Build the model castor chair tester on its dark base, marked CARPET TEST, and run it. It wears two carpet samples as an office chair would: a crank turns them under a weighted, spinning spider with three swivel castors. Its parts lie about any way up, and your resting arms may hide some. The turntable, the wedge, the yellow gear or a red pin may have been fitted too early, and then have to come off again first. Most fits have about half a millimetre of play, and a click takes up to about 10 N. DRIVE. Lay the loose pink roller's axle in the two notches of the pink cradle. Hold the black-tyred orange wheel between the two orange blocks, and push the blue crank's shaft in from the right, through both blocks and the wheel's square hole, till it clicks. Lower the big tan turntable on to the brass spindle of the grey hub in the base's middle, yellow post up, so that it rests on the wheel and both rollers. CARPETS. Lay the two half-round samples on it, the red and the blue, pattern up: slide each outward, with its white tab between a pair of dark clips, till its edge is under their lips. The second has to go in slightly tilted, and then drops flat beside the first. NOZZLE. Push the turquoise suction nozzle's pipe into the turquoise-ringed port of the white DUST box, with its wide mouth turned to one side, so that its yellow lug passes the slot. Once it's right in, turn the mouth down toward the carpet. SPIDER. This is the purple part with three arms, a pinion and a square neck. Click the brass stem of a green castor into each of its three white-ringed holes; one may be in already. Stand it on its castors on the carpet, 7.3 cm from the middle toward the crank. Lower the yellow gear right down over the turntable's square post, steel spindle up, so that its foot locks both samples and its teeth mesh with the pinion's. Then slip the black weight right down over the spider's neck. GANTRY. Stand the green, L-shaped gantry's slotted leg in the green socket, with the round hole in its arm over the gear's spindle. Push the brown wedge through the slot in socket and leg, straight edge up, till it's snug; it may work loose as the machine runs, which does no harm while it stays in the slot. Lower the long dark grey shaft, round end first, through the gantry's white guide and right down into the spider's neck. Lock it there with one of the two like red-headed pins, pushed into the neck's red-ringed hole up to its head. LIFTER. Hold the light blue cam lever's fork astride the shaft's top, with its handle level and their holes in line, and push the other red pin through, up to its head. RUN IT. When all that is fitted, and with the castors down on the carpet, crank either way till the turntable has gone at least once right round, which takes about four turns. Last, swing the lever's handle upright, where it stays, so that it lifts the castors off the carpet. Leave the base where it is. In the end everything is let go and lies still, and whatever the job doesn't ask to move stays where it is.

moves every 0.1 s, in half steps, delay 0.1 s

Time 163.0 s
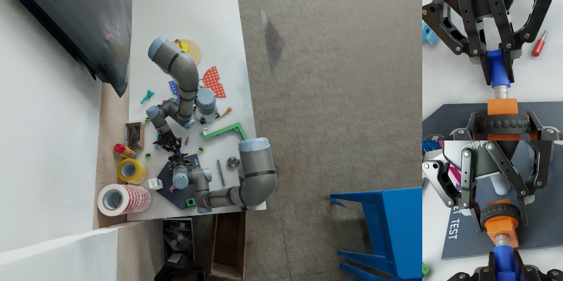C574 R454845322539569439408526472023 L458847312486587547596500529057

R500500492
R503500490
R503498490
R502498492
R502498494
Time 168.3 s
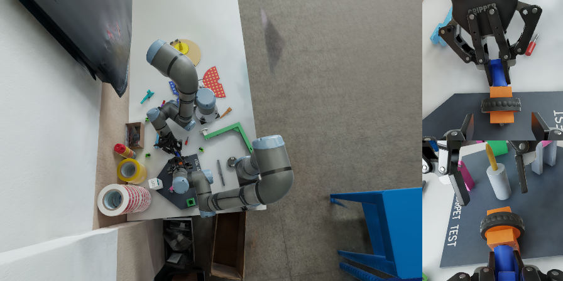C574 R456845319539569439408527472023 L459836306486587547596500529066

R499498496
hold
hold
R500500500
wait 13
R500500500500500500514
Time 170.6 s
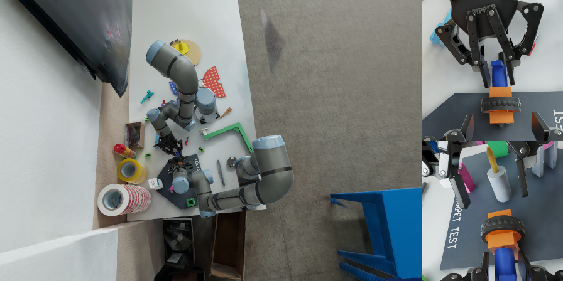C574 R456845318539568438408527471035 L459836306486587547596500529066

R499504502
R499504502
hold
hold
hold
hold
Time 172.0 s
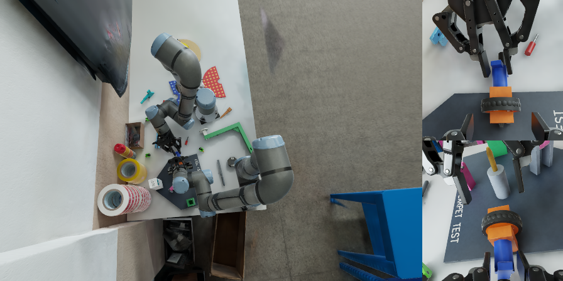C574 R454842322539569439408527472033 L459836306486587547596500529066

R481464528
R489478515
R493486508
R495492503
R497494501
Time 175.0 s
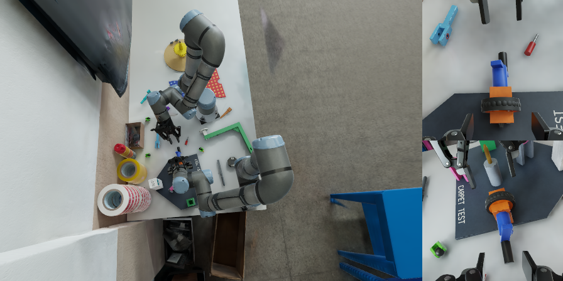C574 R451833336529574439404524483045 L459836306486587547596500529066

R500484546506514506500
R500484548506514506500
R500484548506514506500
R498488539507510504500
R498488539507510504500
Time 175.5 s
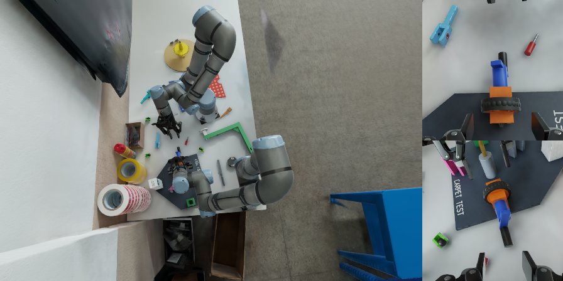C574 R451830344523577441403522491045 L459836306486587547596500529066

R498488539507510504500
R498488541507512504500
R498486546507512504500
R498486547507512504500
R498486547507514504500
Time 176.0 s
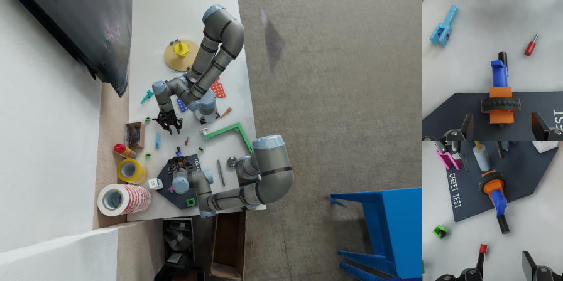C574 R451829350518580443402520497045 L459836306486587547596500529066

R498486547507514504500
R498486541507512504500
R497486543507512504500
R495486542507512504500
R494486544507512504500
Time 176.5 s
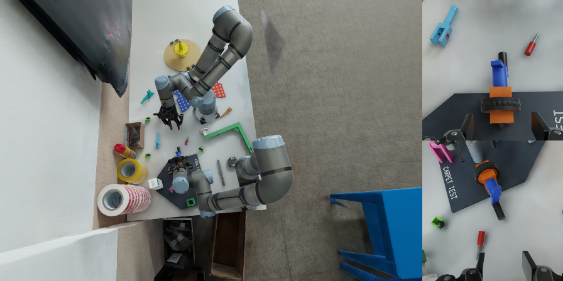C574 R451827357513583445402518505045 L459836306486587547596500529066

R496486547507512504500
R496486547507512504500
R496486547507512504500
R495486549507512504500
R494486544507510504500
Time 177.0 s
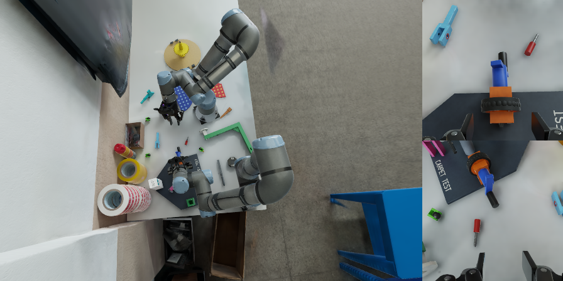C574 R450826364508585448402516511045 L459836306486587547596500529066

R494486544508510502500
R494486544508510502500
R494488546508510502500
R494488546508512502500
R493488548508512502500
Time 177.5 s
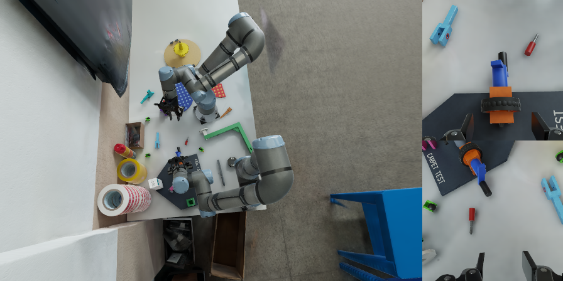C574 R450824371504587451403514517045 L459836306486587547596500529066

R493488548507512504500
R495488549507512504500
R494488544507510504500
R494488544508510502500
R494490544508510502500
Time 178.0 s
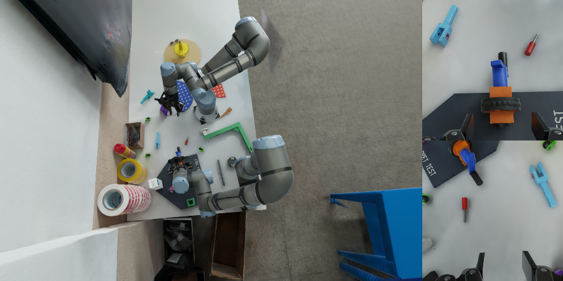C574 R449823378500589455404512524045 L459836306486587547596500529066

R494490546508510502500
R493490548508510502500
R493490550508510502500
R493490550510510503500
R493490550510512503500
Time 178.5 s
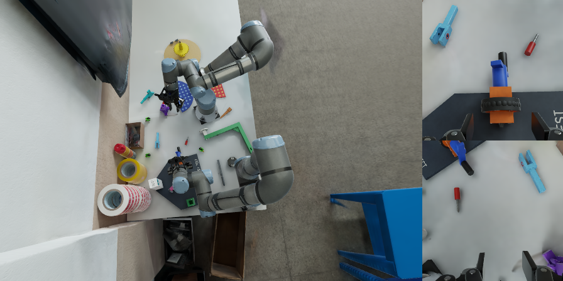C574 R448822386497591459405510529045 L459836306486587547596500529066

R493490544508510502500
R493490544508510502500
R492492546508510502500
R491492548508510500500
R493494548508510500500
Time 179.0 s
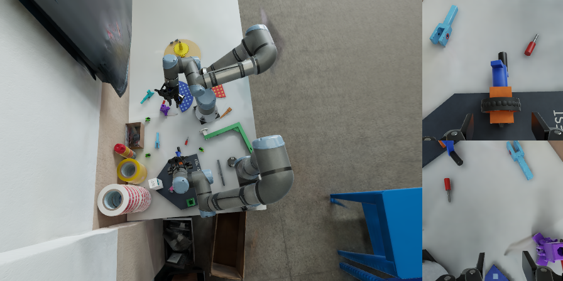C574 R448821393494593463407508535045 L459836306486587547596500529066

R493494550508510500500
R493494550508510500500
R493494550508510500500
R492494546508510500500
R492494546508510500500
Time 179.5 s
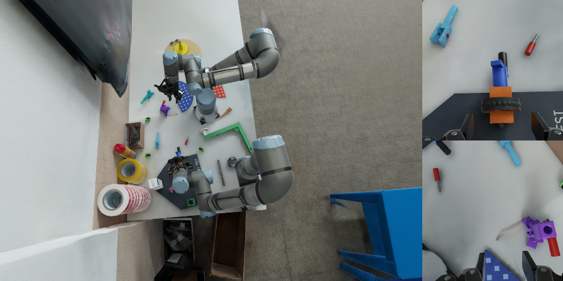C574 R447821400492594468408506540045 L459836306486587547596500529066

R492494546508508500500
R491494548508508500500
R491494548508508500500
R493494550509510499500
R493496550509510499500
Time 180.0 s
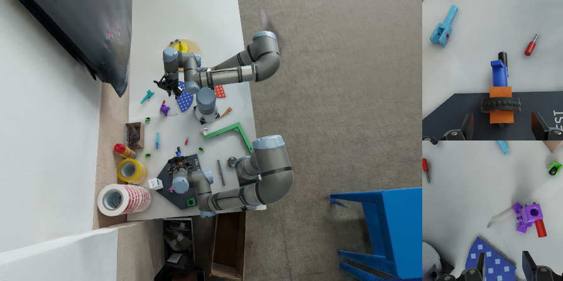C574 R446820407491596472410504544045 L459836306486587547596500529066

R493496550509510499500
R492496546506508500500
R492496546506508500500
R492496546506508500500
R491496548509508499500
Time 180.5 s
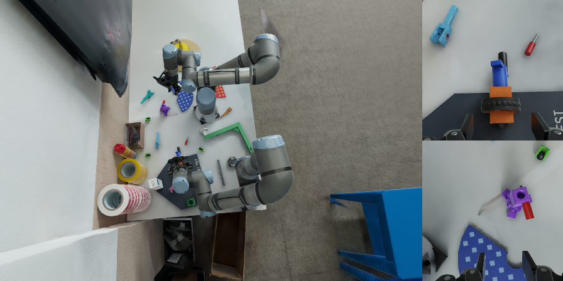C574 R445820414491597477413503548045 L459836306486587547596500529066

R491496550509510499500
R491496550509510499500
R490496551509510499500
R490496551509508499500
R489496547507508498500
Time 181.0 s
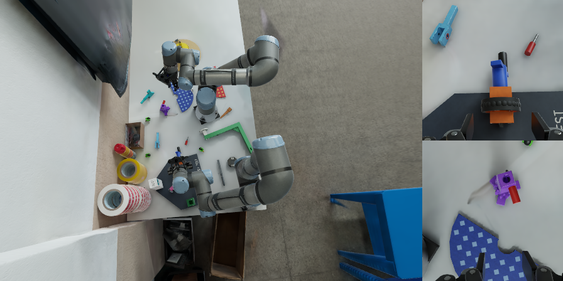C574 R444820421491598481415502552045 L459836306486587547596500529066

R491498548507508498500
R491498548507508498500
R491498548507508498500
R491498550509508499500
R491498550509508499500
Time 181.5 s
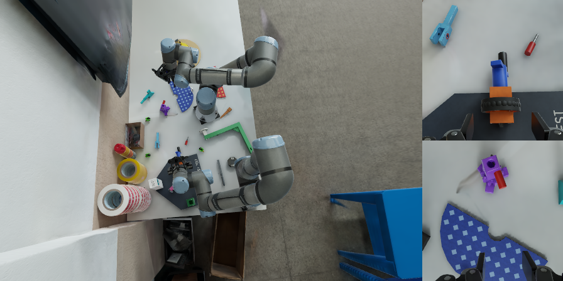C574 R443820429492599485417501556045 L459836306486587547596500529066

R491498550509508499500
R490498551507508498500
R491498548507508498500
R491498548507508498500
R493498548507508498500
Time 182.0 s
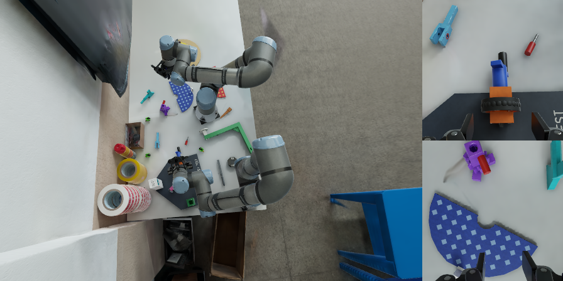C574 R442820436492599490420500560045 L459836306486587547596500529066

R493498548507508498500
R493498550508508496500
R493498550508508496500
R493498550508508496500
R492498552508508496500
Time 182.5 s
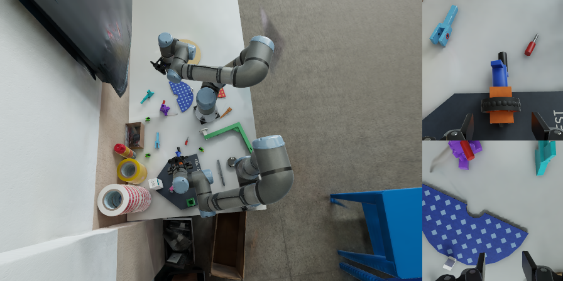C574 R441820443494600494422499563045 L459836306486587547596500529066

R493498548507508498500
R493498548507506498500
R493498548507506498500
R493498548508508496500
R495498551508508496500
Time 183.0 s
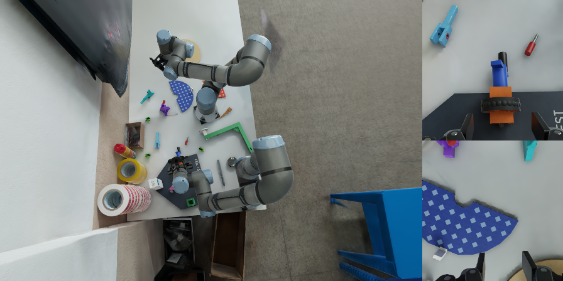C574 R440820450496600498425498566045 L459836306486587547596500529066

R495498551508508496500
R495500551508508496500
R495500551508508496500
R495500549508508496500
R495498549508508496500
